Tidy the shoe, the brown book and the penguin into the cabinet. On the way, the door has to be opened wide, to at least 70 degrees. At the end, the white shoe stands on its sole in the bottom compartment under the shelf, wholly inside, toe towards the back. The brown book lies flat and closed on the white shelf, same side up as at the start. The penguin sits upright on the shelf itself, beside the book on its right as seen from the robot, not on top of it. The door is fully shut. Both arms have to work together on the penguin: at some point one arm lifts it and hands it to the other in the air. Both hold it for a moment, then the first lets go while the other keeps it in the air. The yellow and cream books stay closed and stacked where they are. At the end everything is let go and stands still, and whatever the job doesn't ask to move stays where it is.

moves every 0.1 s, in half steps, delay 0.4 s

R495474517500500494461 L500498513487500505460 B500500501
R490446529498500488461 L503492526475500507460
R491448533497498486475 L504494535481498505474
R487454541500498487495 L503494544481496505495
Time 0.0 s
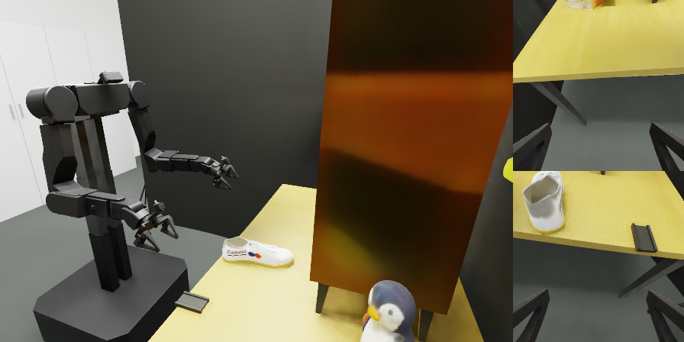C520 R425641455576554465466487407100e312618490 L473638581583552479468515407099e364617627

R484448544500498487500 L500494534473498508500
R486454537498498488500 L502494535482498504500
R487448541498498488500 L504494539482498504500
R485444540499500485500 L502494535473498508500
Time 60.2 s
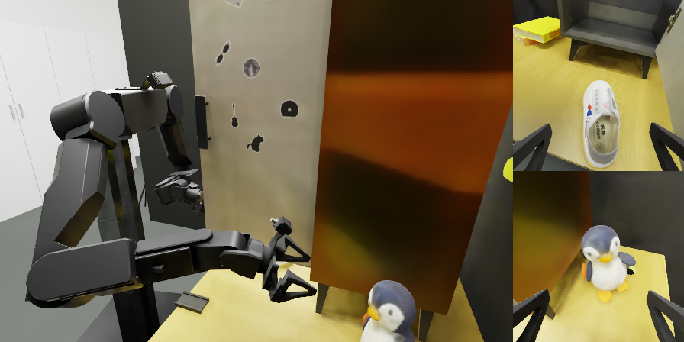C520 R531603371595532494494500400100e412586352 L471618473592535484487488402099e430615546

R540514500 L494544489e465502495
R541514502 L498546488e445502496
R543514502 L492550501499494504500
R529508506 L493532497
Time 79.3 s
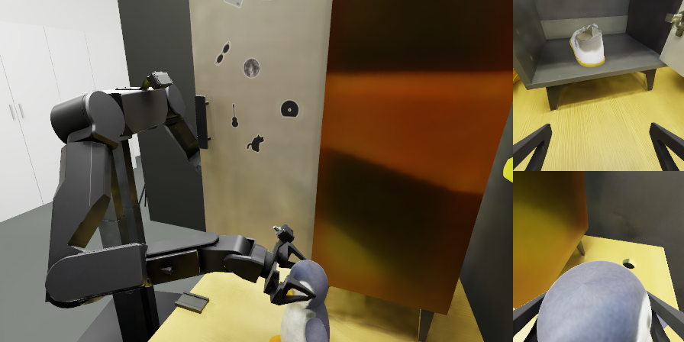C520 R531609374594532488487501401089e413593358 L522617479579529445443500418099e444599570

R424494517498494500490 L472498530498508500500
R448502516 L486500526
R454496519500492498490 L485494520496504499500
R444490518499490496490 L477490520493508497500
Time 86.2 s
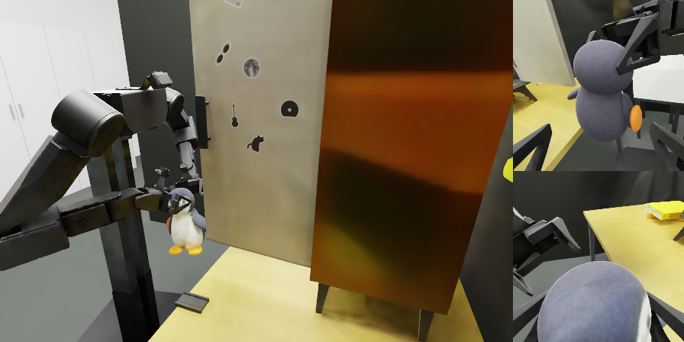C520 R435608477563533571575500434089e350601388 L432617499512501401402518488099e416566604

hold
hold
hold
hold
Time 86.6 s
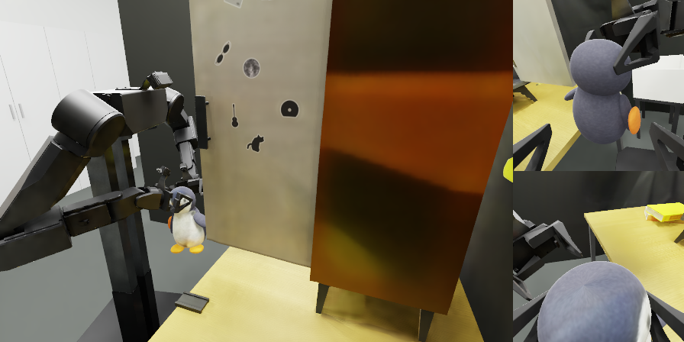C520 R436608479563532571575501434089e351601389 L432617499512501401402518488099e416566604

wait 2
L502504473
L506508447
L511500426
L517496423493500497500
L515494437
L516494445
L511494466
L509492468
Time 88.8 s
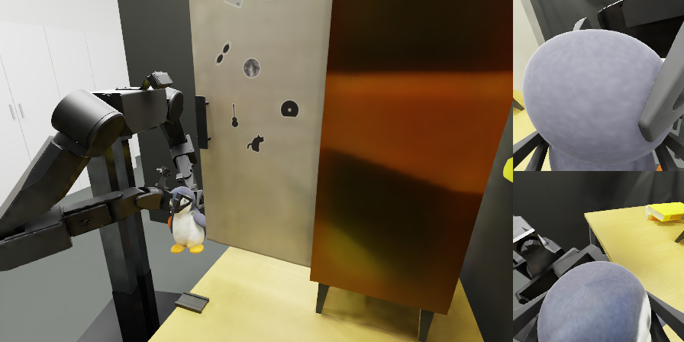C520 R436608479563532571575501434088e351602390 L434620474512502401402517488099e414587591

L507498493498500498460
L507498493498500498460
L503498493498500498460
L503496493498500500460
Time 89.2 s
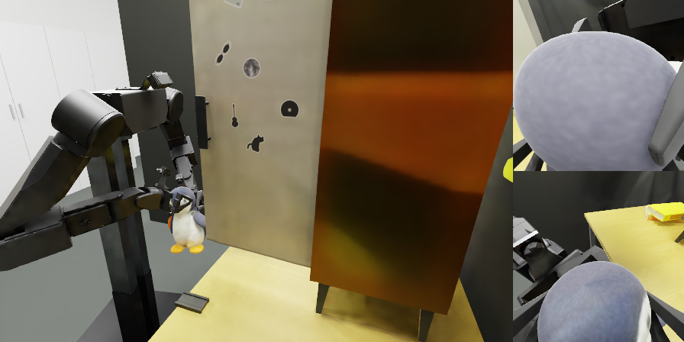C520 R436608479563532571575501434088e351602390 L434619473512501401402517488099e414589590

L503498495500500500460
L503496495
L501496496
L501496496
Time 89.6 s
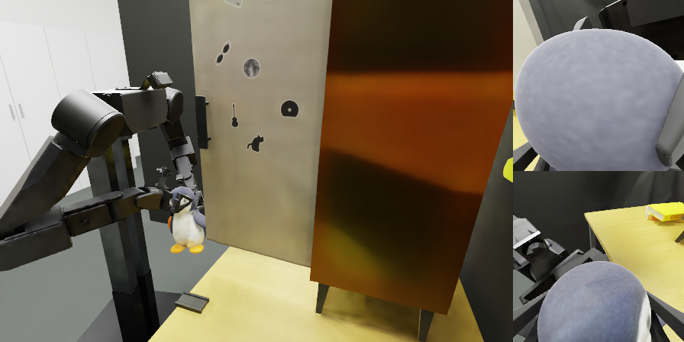C520 R435608479563532571575501434088e351602390 L435619472512501401402518488086e414589590

L501496496
L501496496
L501496496
L501496496
L501496496
R500498500502498498514 L501496496
R500498500502498498513 L501496496
R498498500500498500512 L501496496
R498502498 L502496498
L504498501
L502498502
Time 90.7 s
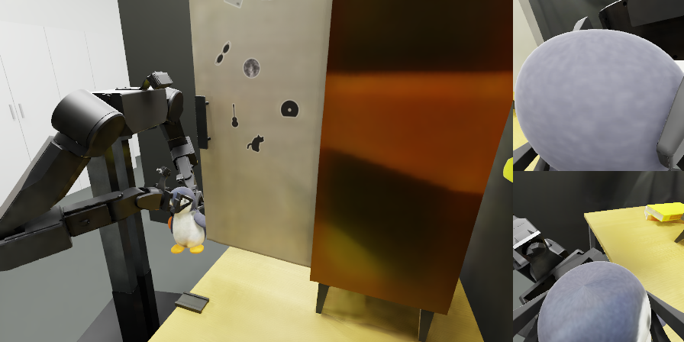C520 R436608479563531571575500434093e351602390 L435620472512501401402518488085e414589590

hold
R481492479
R464482459
R447482443
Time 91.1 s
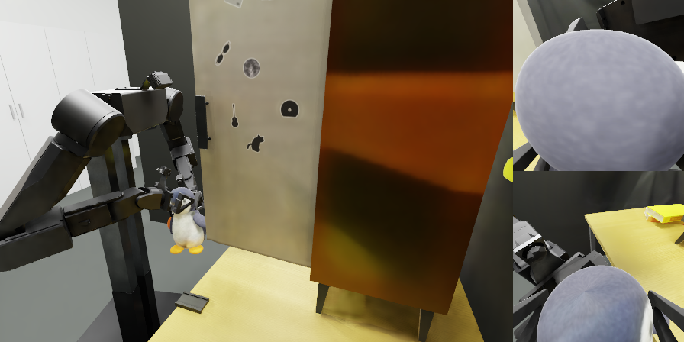C520 R436607479563531572575501434100e351601389 L435619472512501401402517488085e414589590

R445486441
R449484443
R449484443
R467490452496502503500 L516478516500496500490
R488498461 L531458534498492500490
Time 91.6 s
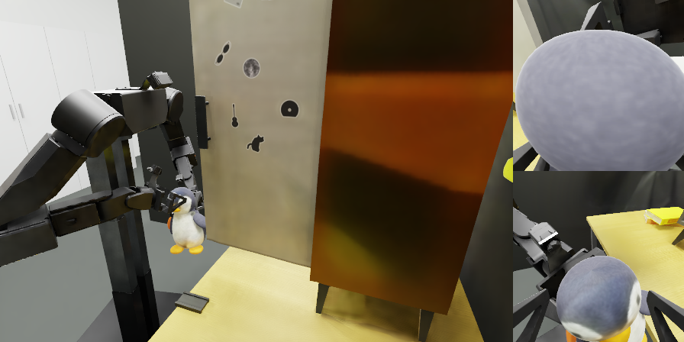C520 R431604474562529573576501435100e348596382 L435619472512501401402517488085e414589590

R501500465500504500500 L539444547500492498490
R498502474 L523464531
R494504475 L520462527500494500490
R498500470498502500500 L527454532498490502490
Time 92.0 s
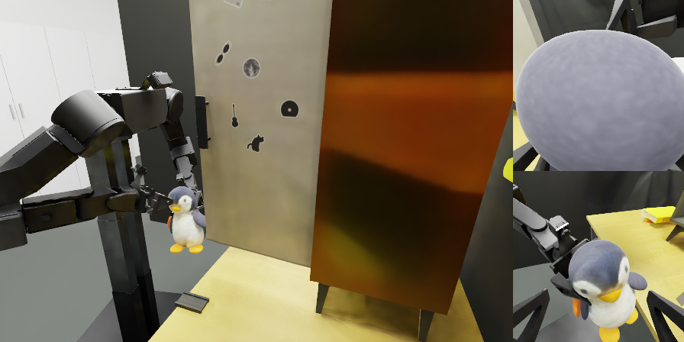C520 R423600464563530572575501434100e343581370 L435619472512501401402516488085e414589590

R499502464 L533444546500490498490
R495504477 L517466530
R498502476498502500500 L519464521500496500490
R498500472 L531454522499492504490
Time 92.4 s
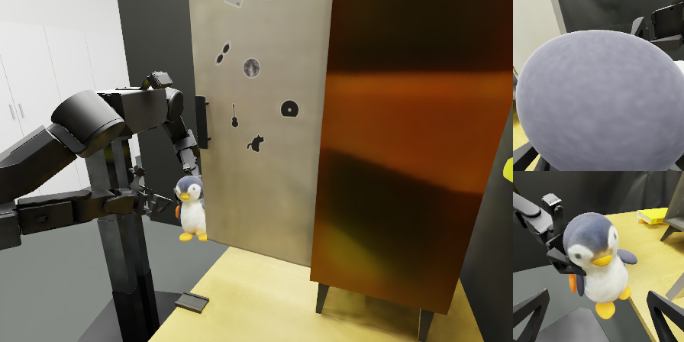C520 R424599459565527571574501433100e344577365 L443610479518500402403517482085e417580596

R497504464498502502500 L541442530500492498490
R497504476 L523462521
R497506476496502501500 L529460506500496498490
R498502472 L543450502
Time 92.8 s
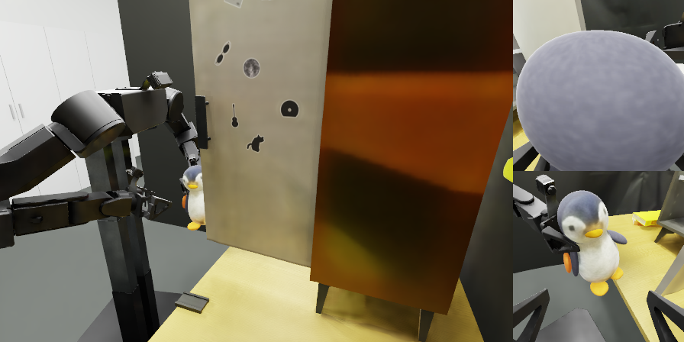C520 R425598454566526571573501432100e345573361 L449602485523500403404517477085e419572601

R497506464496502503500 L553430500499496494490
R496506474 L533454503501496496490
R497506476 L529458494
R498504472498502502500 L538456484500498502490
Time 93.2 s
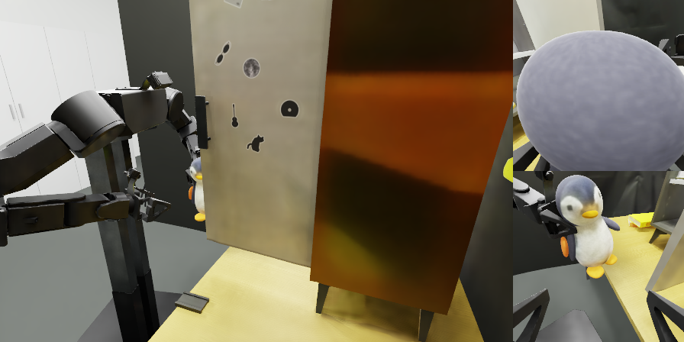C520 R425597450568524570572501430100e346569357 L455595489528501404405515473085e421565604

R499504466496502501500 L554436482497496494490e519520489
R497508476 L532452485495496495490e507520491
R498506476498502502500 L530456483495496497490
R504504471 L538454482
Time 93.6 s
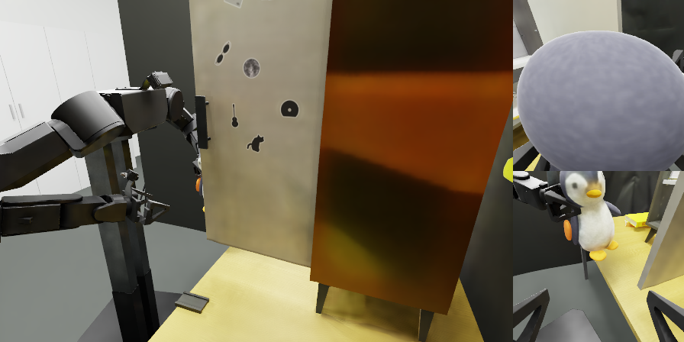C520 R426596445569523569571501429100e348564353 L463587488530503405406515471085e425563605

R503506467 L551434478495498495490
R500508476496500501500 L532454487495498495490
R501508478 L530458485
R506508473496504503500 L538456482500498502490
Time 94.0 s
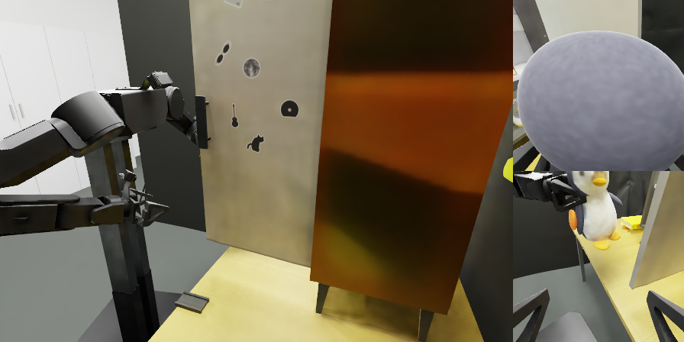C520 R427595441570521568569501428100e350560350 L471579486532503405406516469085e428565603

R510506468 L555436478497494494490
R503508479 L537458489495496497490e523524478
R507510479496500501460 L535464489
R513508476498502502460 L549462487498494502490
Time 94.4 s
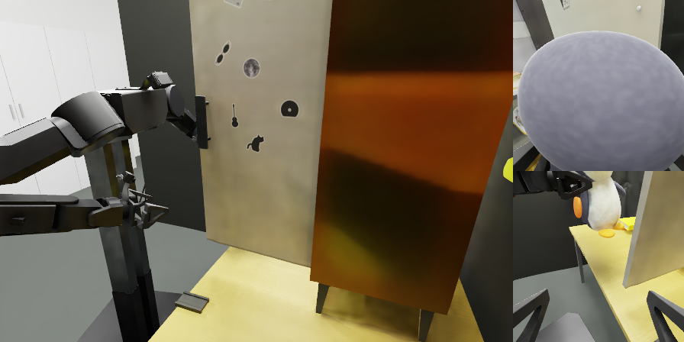C520 R429594437571520567568501427100e352556347 L478570482533503406407516468085e434568600

R516508473496502501460 L560448485498492498490
R513506480496500499460 L543464490
R512506482496500501460 L537474493
R514506484496500501475 L535480493
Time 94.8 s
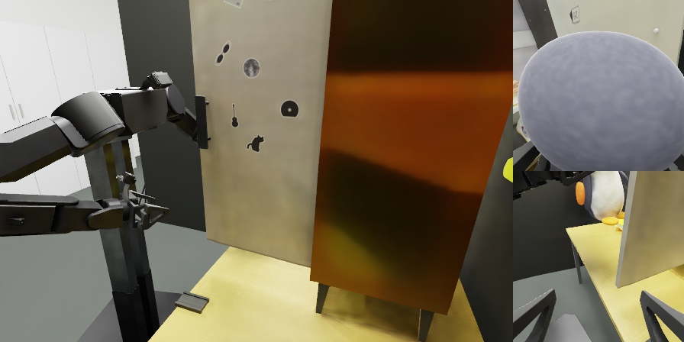C520 R431593434572520566567502426076e355553344 L485561479534502406407517466085e441572596

R516504486496500499495e504496497 L535474491498496500490
R516504486e500498500 L529482494
R514504486 L525488494
R510504488 L524490497
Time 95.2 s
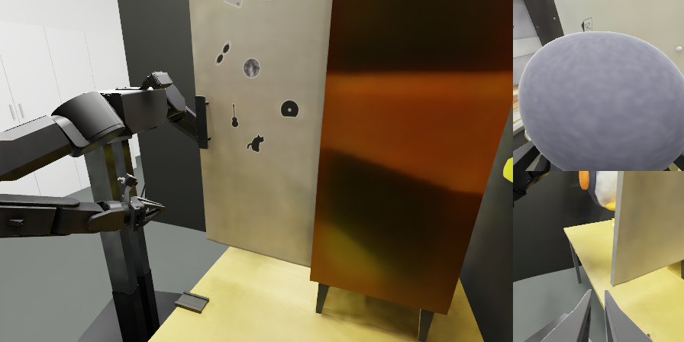C520 R433594431573520566567503426013e357551343 L491555477536502407408518465085e448574592

R510504488 L522492497498496502490
R510506488 L522492497e510512486
R510506488 L519492495
R508506489 L522490497
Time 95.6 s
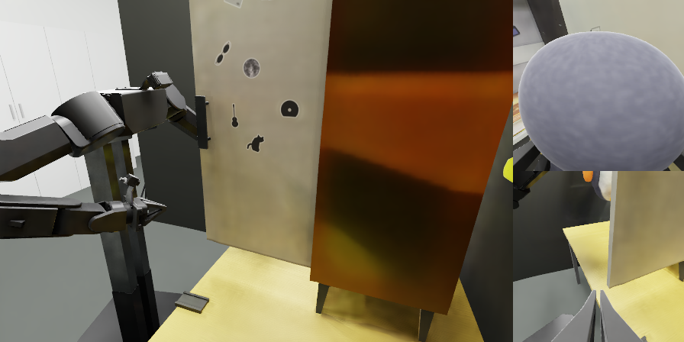C520 R435593430572520566567502426004e357551342 L495550475537500407409519464084e452574589

R507504491 L518490501
R505504491e496498503 L515496504
R505504491e494500503 L510500503
R505506491 L510498503
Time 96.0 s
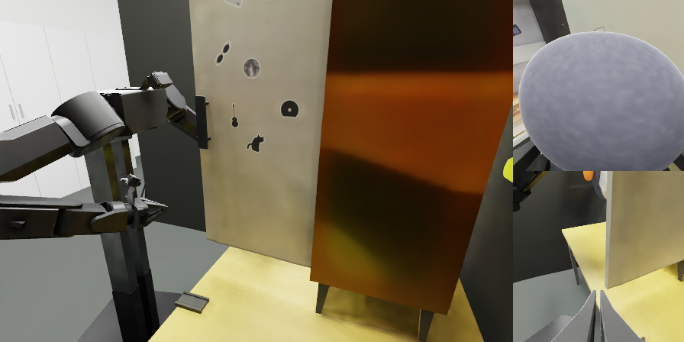C520 R436593429573519566566503425004e358551342 L498549474538501407409518463084e454575587

R501508494 L510498503
R501506496 L510498503
R500504498 L508500501
L504500501
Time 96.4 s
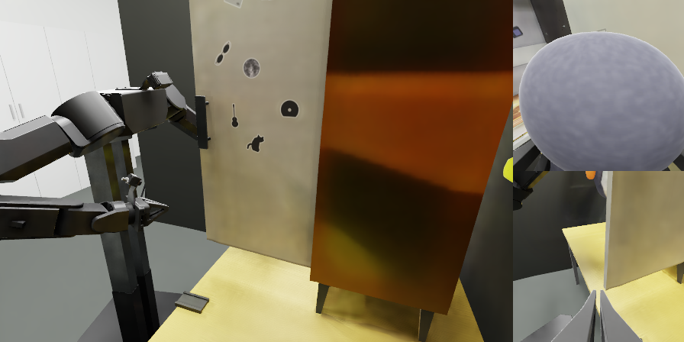C520 R437593429572520566567501426004e358551342 L499548474538500407409518463084e455575587

hold
hold
R512496496 L523482489502498500490
R523496491500502498500 L543462477502496500490
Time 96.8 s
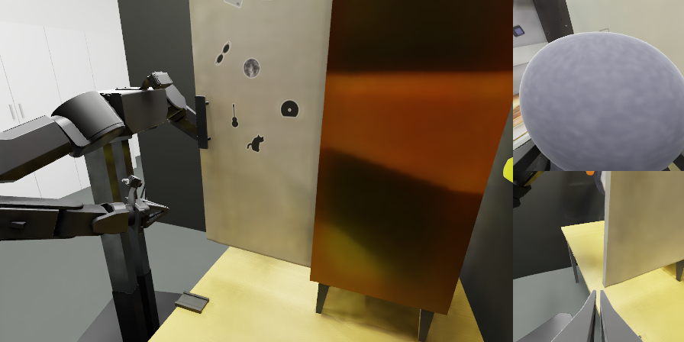C520 R437594428573521566567501426004e358551342 L500548474539500408409517462084e455575587

R531494489 L554444468498496498490
R521496493 L531470479
R521494495 L533484475500496500490
R528494496 L543486465500494502490
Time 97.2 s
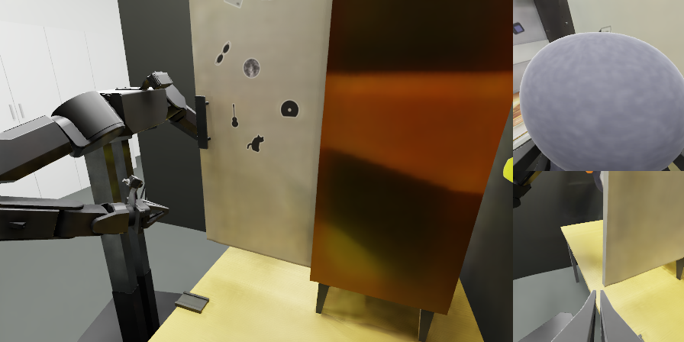C520 R438594428573521565566502425004e358551342 L502546473540502408409518461084e458575585

R535492493e510520501 L554470454500494500490
R534494495499500496500e508522503 L553474450500492498490
R537494493 L553484450502490498490
R534494497 L547494447502492502490
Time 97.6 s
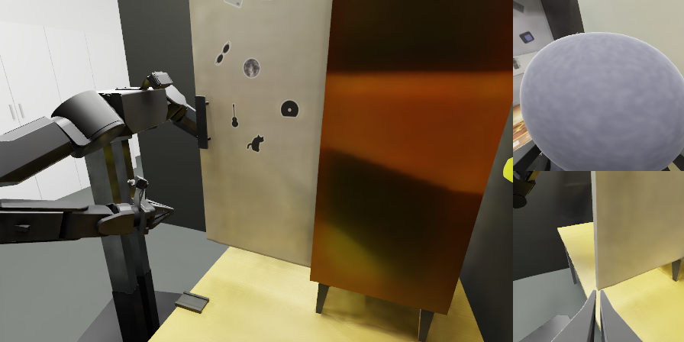C520 R442593426574521564566502425004e359553342 L510539469542501409411517458084e467574577

R530496500 L546494445502492500490
R530496500 L546496443502490500490
R530496500 L544502443502492502490e533502433
R530498500 L542502441502492500490e529502433
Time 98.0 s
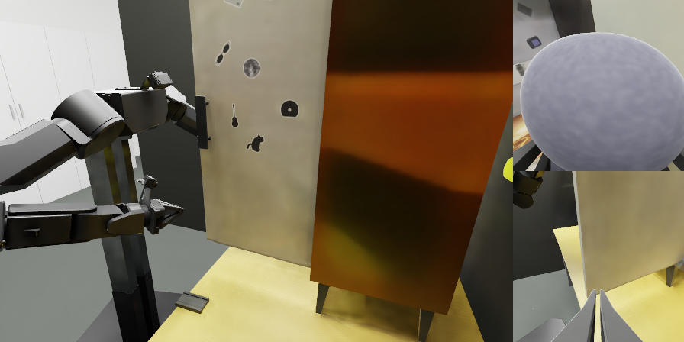C520 R449592425574520564565500424004e362557342 L520534459547500412413517453084e478574565

R530496500504500499500e511530508 L548502440500490500490
R530496500e509530509 L544502443502492500490
R532496497 L546502445502492500490
R534494497 L553504446502492500490
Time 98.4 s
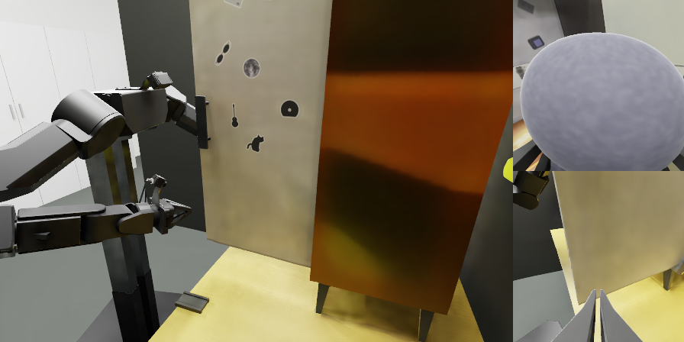C520 R455592424574520564565499424004e365561342 L529532449552500415416517448084e485573553

R532496497 L551506450502492500490
R534496499 L556508453504492499490
R540496500 L560510455504492499490
R528496500 L542508472504494499490
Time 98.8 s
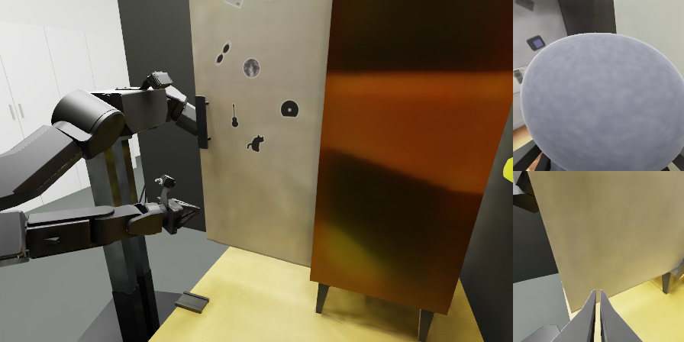C520 R460592424574519564565501424004e367566344 L536532439556499417418517445084e489572542

R528496500502502498500 L542512472
R535500501e524528509 L552512468502498498490
R531496502 L545512475504494501490
R530496498 L545512473504496501490
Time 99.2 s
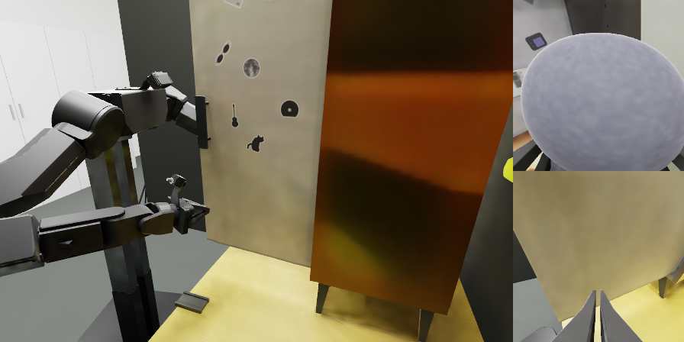C520 R468591423575519564565500424004e372570344 L548532429560500420421516440084e494568532

R532500499 L552512468504498497490
R530494500 L545510475504496499490e507482465
R528496500 L543514477504496499490e505486465
R529500502 L543518476
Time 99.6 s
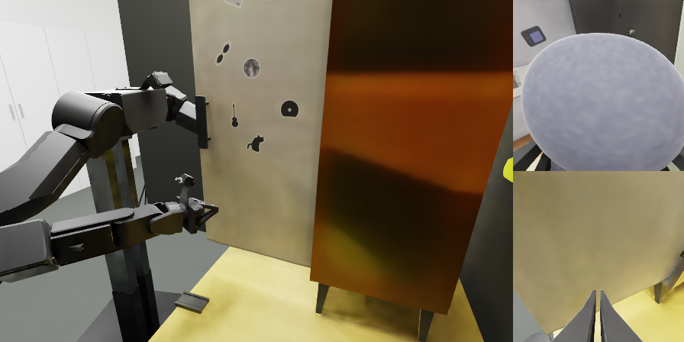C520 R473590422576518563564500423004e375574345 L556533424561500421422515439084e496565527

R532496499 L548520481504494501490
R528496500502500498500 L531522493504494499490
R527498502 L514528496
R529498502 L505534493
